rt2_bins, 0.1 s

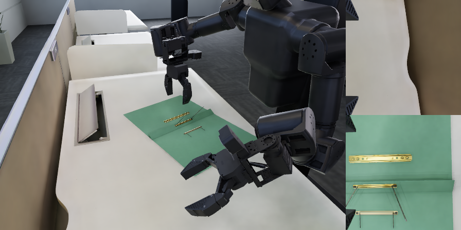R 315 -159 98, -1 3 -100, -29 96 3, 108. L 488 354 124, 80 -20 -56, -25 -97 -3, 108. Camera 639 757 609, -27 -82 -51, -95 31 0

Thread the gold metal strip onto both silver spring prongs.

0 128 127 128 127 128 130 0 128 128 128 128 128 128 0
